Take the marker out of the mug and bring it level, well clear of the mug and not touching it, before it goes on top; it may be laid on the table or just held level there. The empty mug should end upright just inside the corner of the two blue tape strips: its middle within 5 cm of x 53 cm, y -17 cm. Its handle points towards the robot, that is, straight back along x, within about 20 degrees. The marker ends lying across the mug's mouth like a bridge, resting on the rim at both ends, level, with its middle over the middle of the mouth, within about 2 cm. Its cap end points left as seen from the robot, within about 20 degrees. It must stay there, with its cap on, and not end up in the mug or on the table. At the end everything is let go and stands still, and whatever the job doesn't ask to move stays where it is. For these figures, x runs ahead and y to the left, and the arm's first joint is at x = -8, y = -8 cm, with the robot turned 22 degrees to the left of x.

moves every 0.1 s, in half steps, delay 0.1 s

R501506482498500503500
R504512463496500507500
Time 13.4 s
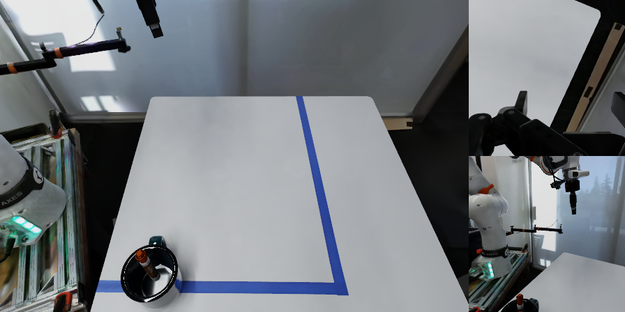C551 R460582408510599513470490595088e362492325

R507520434496500511494
R511524413493498515494
R510524406492496516495
R510524403491496515500
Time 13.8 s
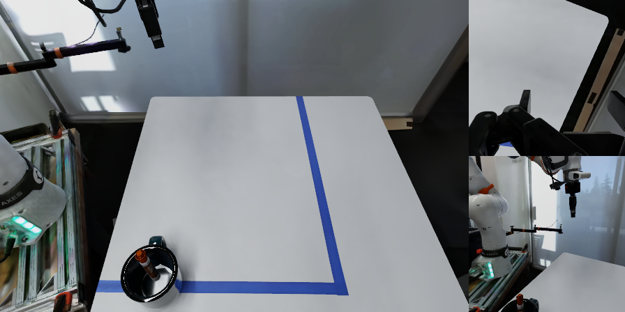C551 R461586398503599512472490595082e363491325

R508524402491496515500
R507526399490494517500
R506528396490494517492
R508528397489494519492
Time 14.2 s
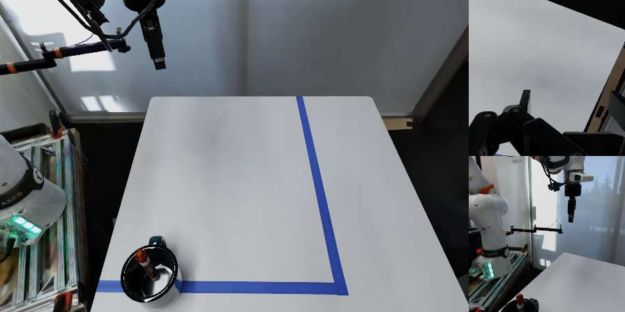C551 R463590385496600508472491596081e364491325

R510528398489494519493
R507520427492496514500
R508522428492496514500
R507522423491494515500
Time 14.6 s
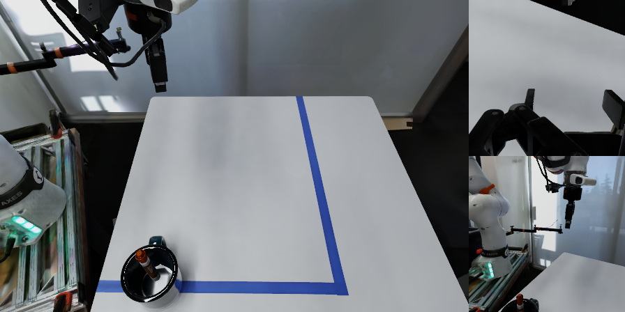C551 R464594372489599505472492596073e366491325

R508526409489494519500
R511528401489494519491
R514528399490494520491
R514526399489494522493
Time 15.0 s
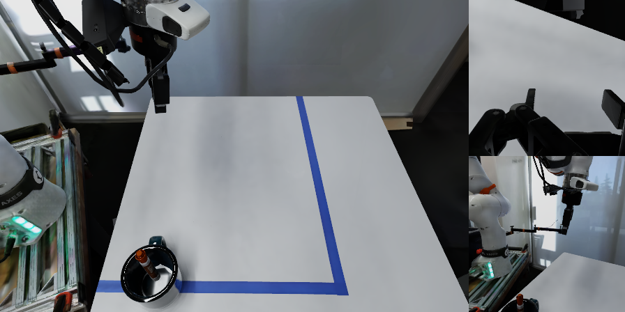C551 R465599359482598501471494596064e369490326

R513516428492496516500
R517514429492496516500
R518514424490494517500
R517516410489494519500
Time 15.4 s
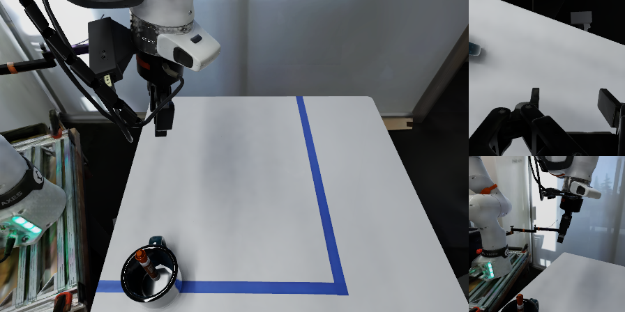C551 R466603349475597498471495596065e375489327

R519520402489494522492
R520522397489496522492
R521522396491496523493
R523522397490494524495
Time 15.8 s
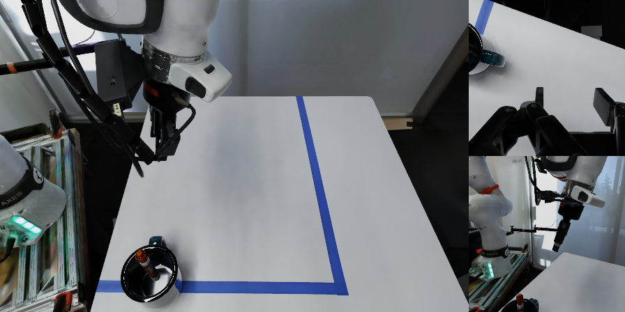C551 R467607335468594493471497596057e382488328

R523522397490494524495
R522522399488494523495
R518514427491496518500
R519514425491496518500
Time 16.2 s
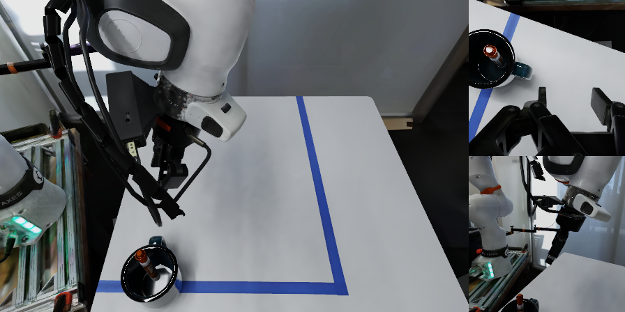C551 R468611321460591489470498595052e391489329

R518514420491494518500
R519514411491494518500
R515510425492496516500
R515510432494496517492
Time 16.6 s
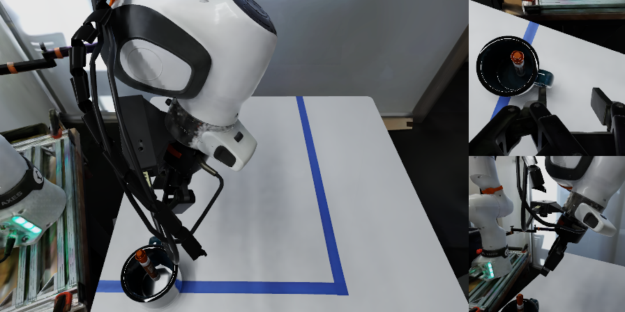C551 R470614311455588486469499595052e399490329

R515506441493496515492
R514504446494496513494
R514502450494496513500
R511500455496496511500
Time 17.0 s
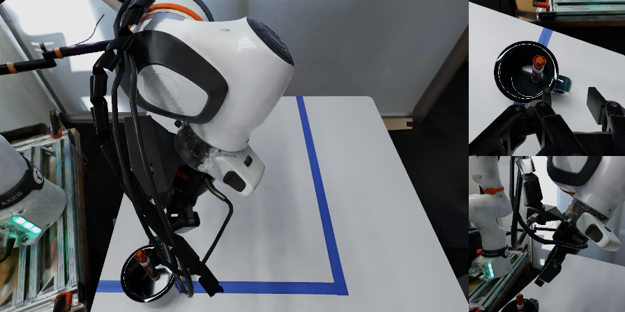C551 R471617305451586484468499595044e405491329

R510498460496496511500
R510496464497496510500
R509496466497496510500
R509496466497496510500
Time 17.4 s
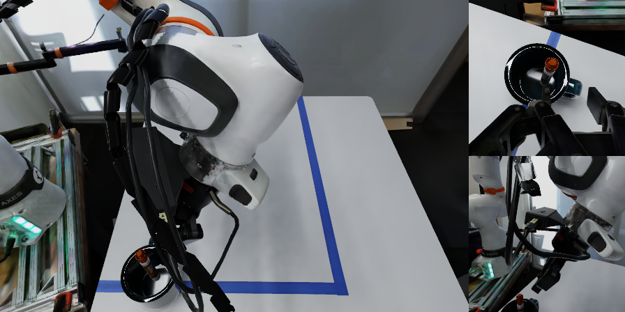C551 R471618301449584483468500595044e409492329

R509496466497496510500
R508494472498498508500
R506492478499498506500
R506490483497498505500
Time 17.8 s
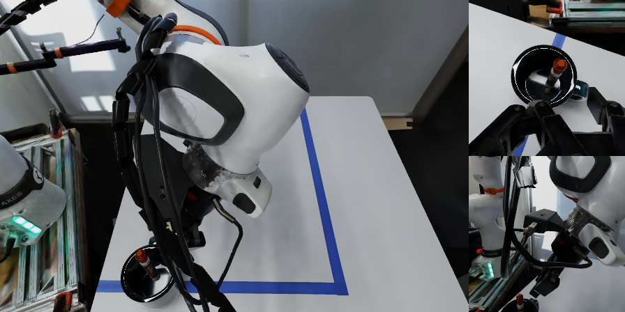C551 R472619299447583482467500595044e410492329

R507488485497498505500
R507488485497498505500
R507488485497498505500
R506492487
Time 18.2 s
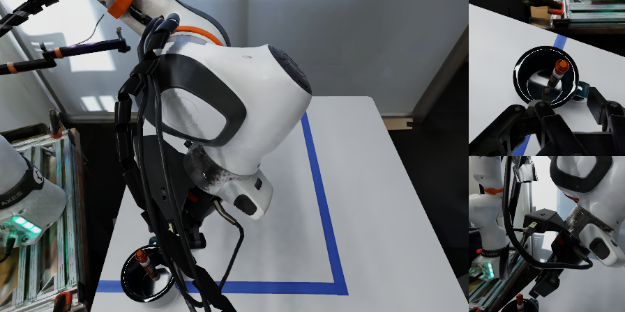C551 R472618298447583481467500594044e411493329

R503496490
R501500494
hold
hold
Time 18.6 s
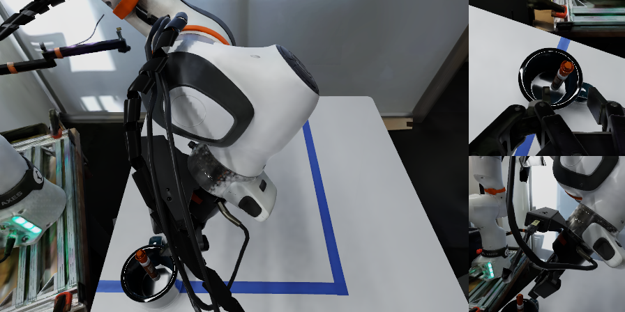C551 R472618297446582481467500594044e412493329

hold
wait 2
R481520500498500508500
R464544497495500516500
R448566494493500524500
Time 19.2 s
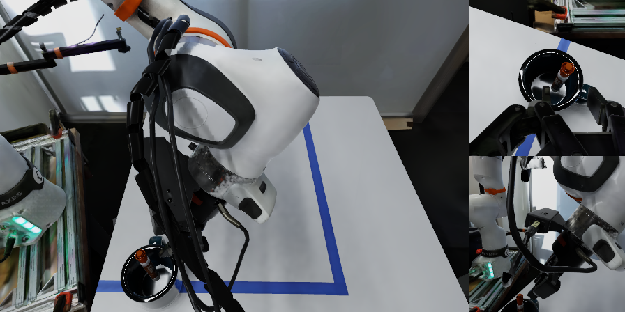C551 R471619296443580480466500594044e415494329

R437582492492500525500
R443576494492500521500
R453562493492502514500
R468544495492502505500
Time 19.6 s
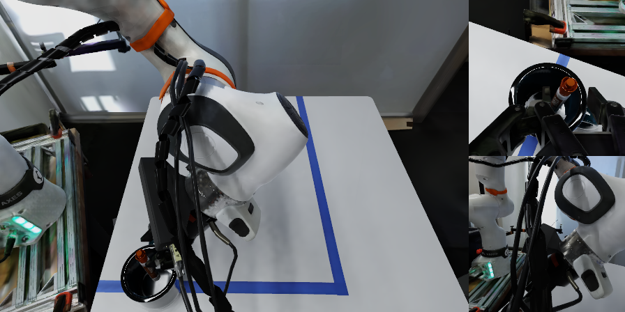C551 R463629295433571478465497594044e421497329

R479532497494502499500
R485524498496502495500
R488520500495504492500
R490518501495504492500
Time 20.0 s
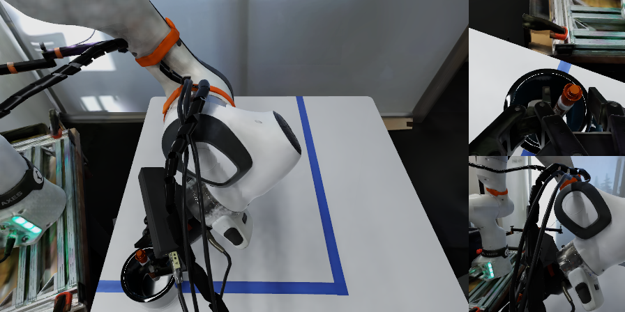C551 R460631294431569477465497594044e424499330

R492516502495504492500
R493514503495504492500
R495514504497502493500
R495514504497502493460
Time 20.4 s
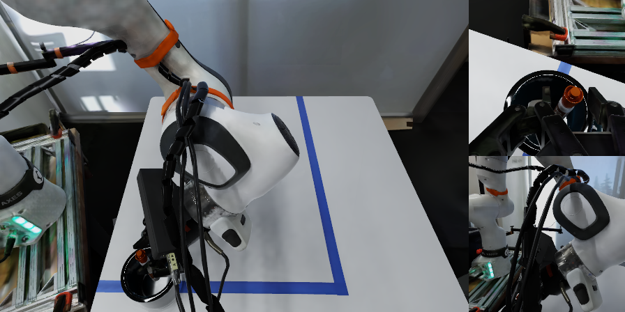C551 R460632294432569476466498594044e424499330

R493512503497502493460
R493508503498502496460
R496502502499502497468
R499496502501500498478
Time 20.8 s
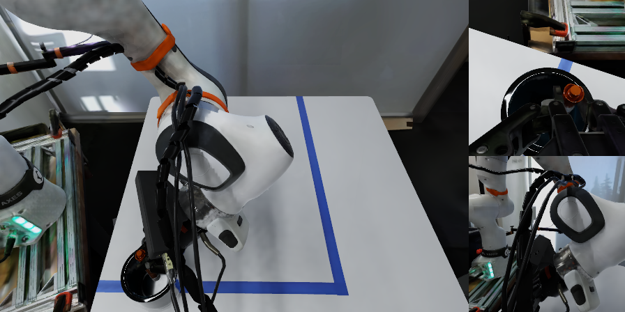C551 R459634294433570476466500594018e424499330

R501496503501500498482
R501496503501500498482
R499496502501500498482
R499492502
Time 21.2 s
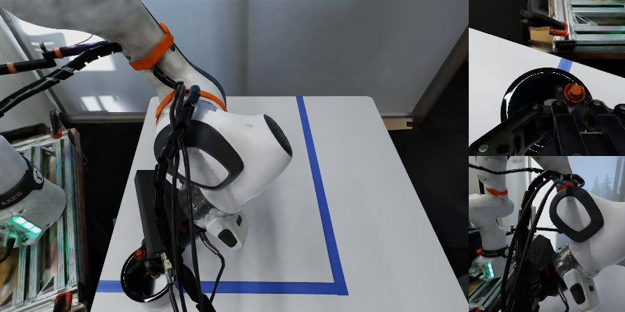C551 R459634294433570476466500594018e424498330

R500488500
R500466500
R498446499
R497412498
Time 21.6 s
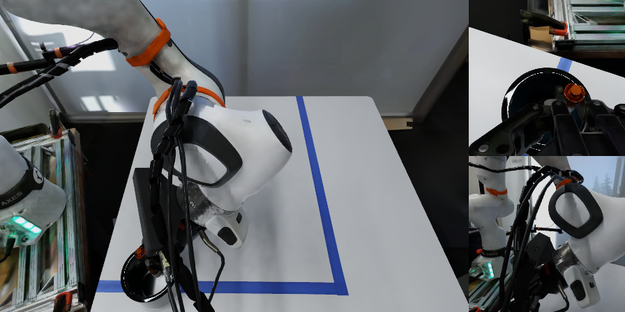C551 R460631294434572476466500594018e420497329

R494384499
R496364500
R497354501
R501392503
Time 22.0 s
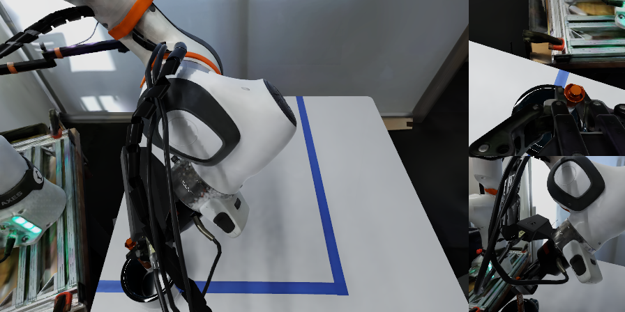C551 R459615294434572477468502595018e412493329

R502432504503496507490
R501468505502494508490
R502488504503494511490
R502494504503494511490
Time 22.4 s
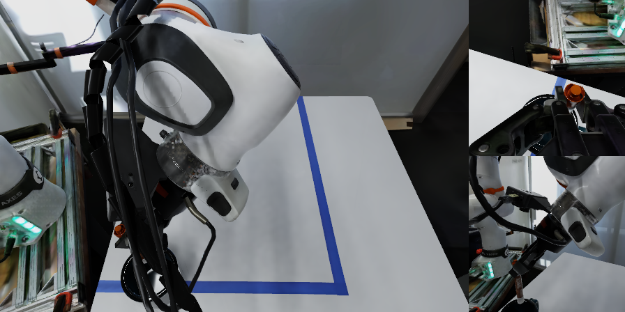C551 R459608294436573477469502595018e405491328

R502494504503494511490
R505494503502496508490
R509496501501498505490
R508498498
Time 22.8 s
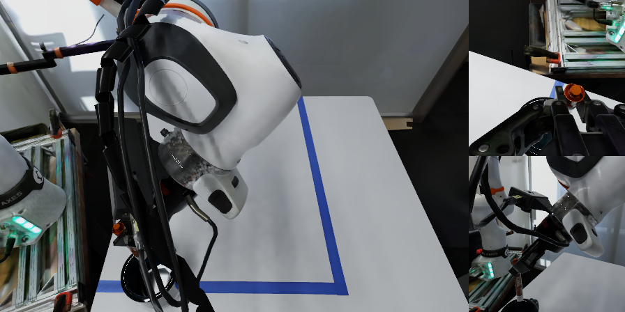C551 R458607294434571476466500594018e406491328

R505498499
hold
hold
hold
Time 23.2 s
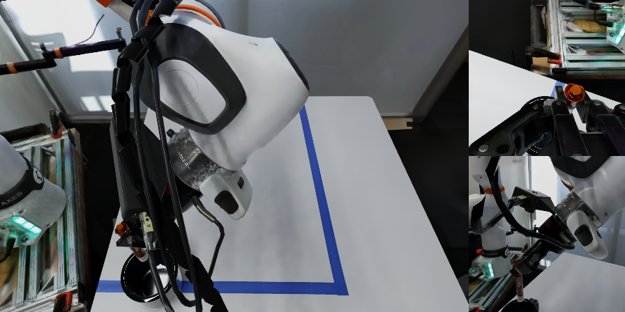C551 R459607294433570476466500594018e407492328

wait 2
R504500509501508494490
R510502515503516488490
R518502527506528478490
R527504537507538469490
R535506542507544462490
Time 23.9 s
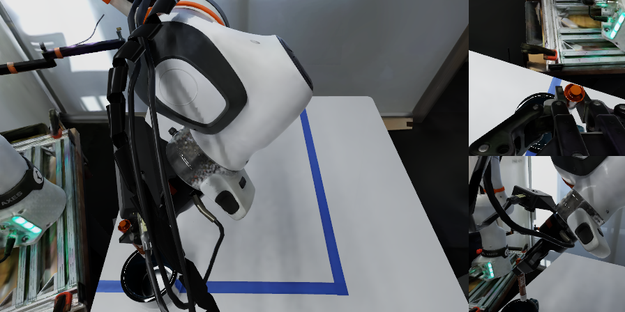C551 R461607296435574483473499596018e406491328

R537506543506548459490
R539506544503550457490
R535508547501550456490
R531510549498550457490
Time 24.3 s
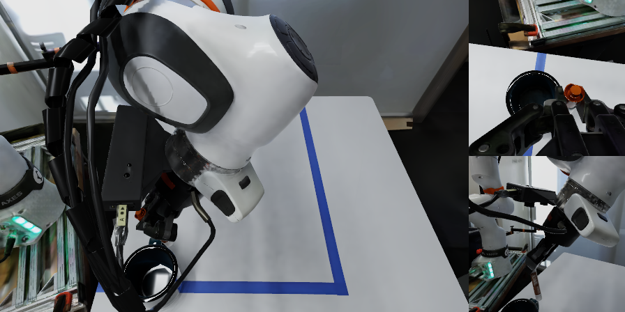C551 R468607302447585497494500600018e402490327

R527510549498550457490
R526510550497550458490
R524508549495550457490
R526510550493550458490
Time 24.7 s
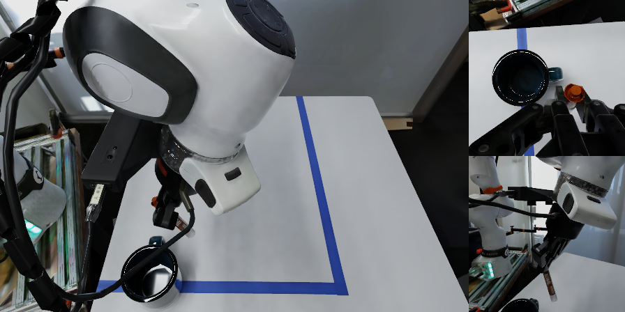C551 R474607307463593505516501599018e394489326

R525510552492550460490
R525512555490552459490
R527516556489552461490
R527520556488550462490
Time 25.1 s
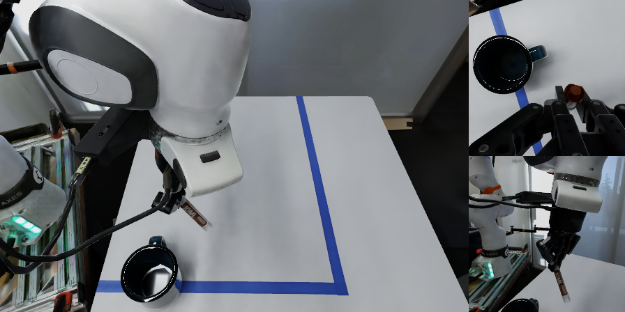C551 R480609313482598505537502593018e387488327

R528524554485550463490
R529530553484550465490
R529532548481550465490
R530538544477550468490
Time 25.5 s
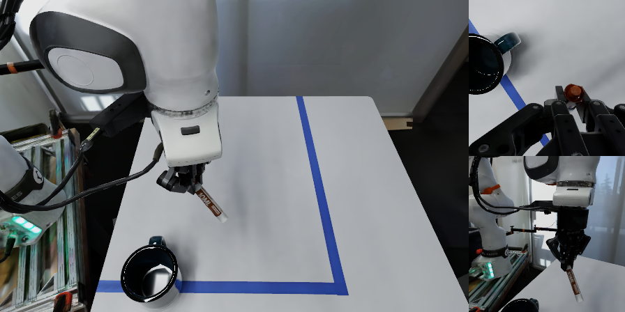C551 R486612322498600500557501582018e383488329

R532540540475548468490
R535548542474548470490
R539554544475548471490
R544564547476548474490
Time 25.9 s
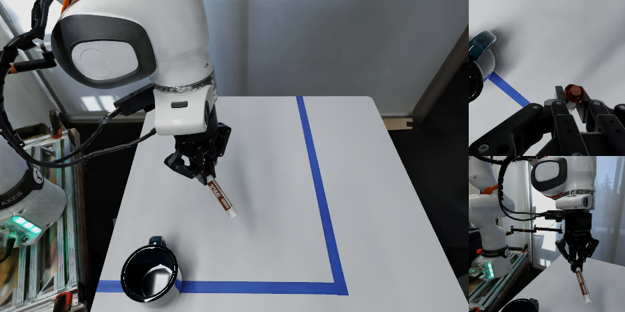C551 R492616329510598484575503567018e387488332

R547568550475548476490
R552570550476546478490
R560570555476546478490
R560570555476546481490
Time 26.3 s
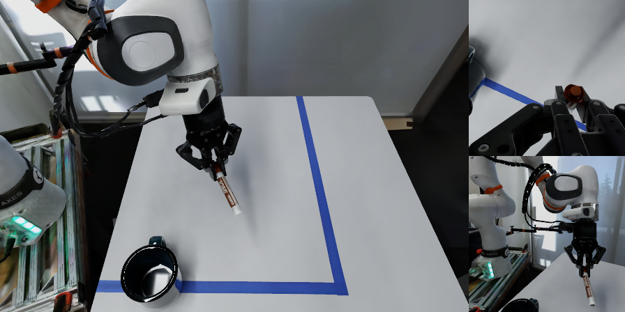C551 R497625336516593466588502548018e399490336

R562570556474548484490
R561570558473548486490
R563572562471546487490
R561578565468546490490
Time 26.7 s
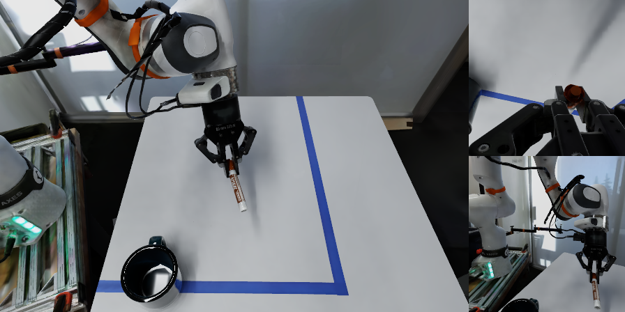C551 R504632342512585450596502527018e417496338

R561584565467544492490
R554596558471540494490
R550606549474534493490
R540592531480524495490
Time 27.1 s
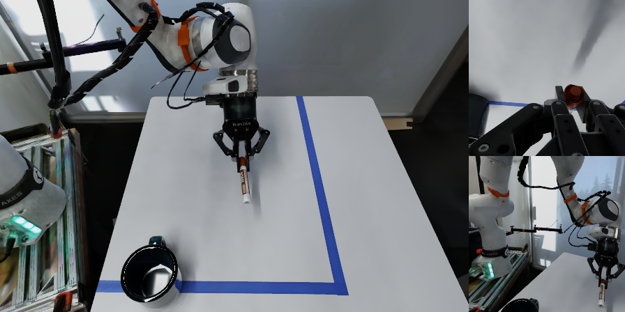C551 R510642350502576436600502506018e435508344

R531582519484516495490
R523570509489508496490
R517552506491504495490
R511540504493502496490e517534534
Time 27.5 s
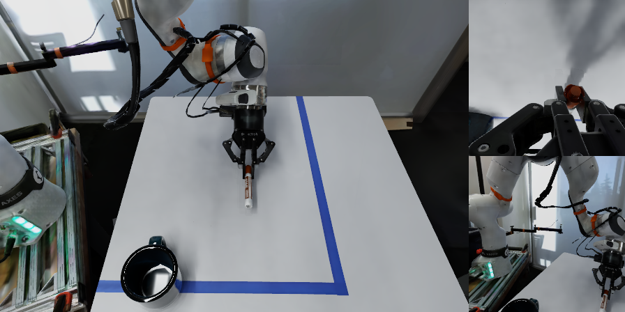C551 R513654352498572431600502500018e445519350

R509526505496502495490e506522532
R506518509
R502514513
R499514513
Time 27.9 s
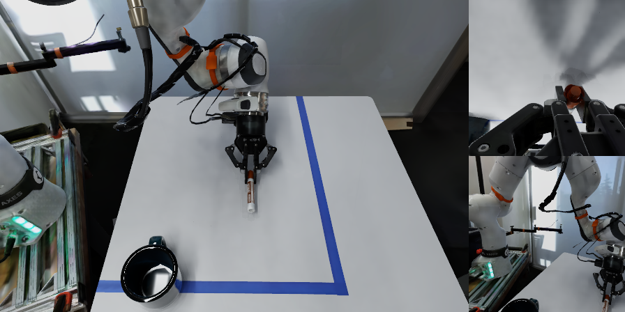C551 R514656351499570428600501500018e447522352

R497514512504502498527
R498514511504502498527
R497514512504502498527
R497512512504502498518e494502522
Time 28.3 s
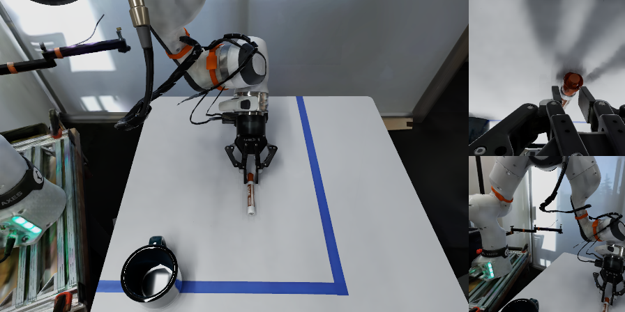C551 R514656351499570428600501500035e447522353

R497508512504502498509e490498524
R496502511
R496480511509500501500
R498464508514500499500
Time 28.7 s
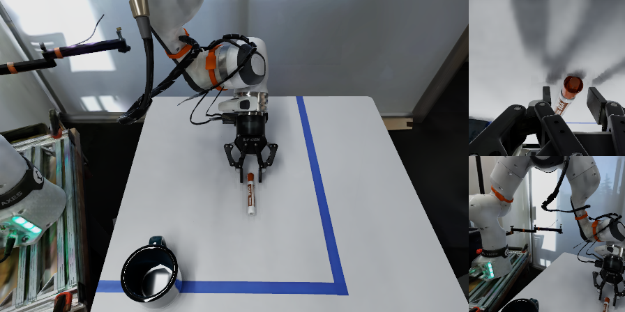C551 R514656352500570428600500500044e446521355

R498434503525500501500
R494410499532500501500
R485422493527498502500
R477444491520498502500
